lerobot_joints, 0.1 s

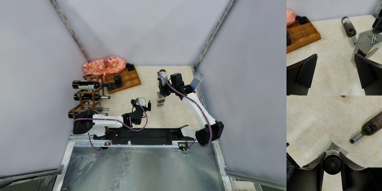R joints 22 72 70 -44 -20 -20, 293 -141 238, 48 56 -67, 75 -66 -1, 28. L joints -77 82 39 37 -64 -6, 225 -5 223, 97 -23 -5, -23 -97 3, 86. Camera -140 -20 973, 47 2 -88, 1 -100 -2
{"right_j1.pos": 21.6, "right_j2.pos": 71.6, "right_j3.pos": 70.0, "right_j4.pos": -44.1, "right_j5.pos": -19.8, "right_j6.pos": -19.6, "right_grip.pos": 32, "left_j1.pos": -77.3, "left_j2.pos": 81.8, "left_j3.pos": 39.3, "left_j4.pos": 36.5, "left_j5.pos": -64.3, "left_j6.pos": -6.3, "left_grip.pos": 99}

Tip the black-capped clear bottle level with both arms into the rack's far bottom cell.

{"right_j1.pos": 24.2, "right_j2.pos": 69.3, "right_j3.pos": 72.2, "right_j4.pos": -41.4, "right_j5.pos": -14.0, "right_j6.pos": -13.6, "right_grip.pos": 0, "left_j1.pos": -80.3, "left_j2.pos": 92.4, "left_j3.pos": 43.4, "left_j4.pos": 44.7, "left_j5.pos": -68.0, "left_j6.pos": -6.8, "left_grip.pos": 100}
